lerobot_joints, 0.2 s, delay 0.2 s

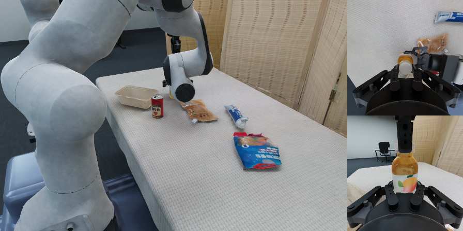R joints 23 43 19 -109 137 135 144, 493 297 84, 31 92 -25, 95 -32 0, 59. L joints -3 -1 9 -136 0 136 -23, 494 301 189, 1 -1 -100, -27 -96 1, 38. Camera 40 -707 526, 35 79 -50, 91 -40 0
{"right_j1.pos": 22.8, "right_j2.pos": 43.4, "right_j3.pos": 18.9, "right_j4.pos": -109.1, "right_j5.pos": 137.2, "right_j6.pos": 135.3, "right_j7.pos": 144.4, "right_grip.pos": 70, "left_j1.pos": -2.9, "left_j2.pos": -0.6, "left_j3.pos": 8.6, "left_j4.pos": -136.1, "left_j5.pos": -0.4, "left_j6.pos": 135.9, "left_j7.pos": -22.8, "left_grip.pos": 45}

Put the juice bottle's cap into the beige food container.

{"right_j1.pos": 22.5, "right_j2.pos": 43.4, "right_j3.pos": 19.2, "right_j4.pos": -109.1, "right_j5.pos": 137.2, "right_j6.pos": 135.5, "right_j7.pos": 144.1, "right_grip.pos": 23, "left_j1.pos": -2.6, "left_j2.pos": -0.9, "left_j3.pos": 8.0, "left_j4.pos": -135.6, "left_j5.pos": 0.3, "left_j6.pos": 134.7, "left_j7.pos": -62.0, "left_grip.pos": 0}
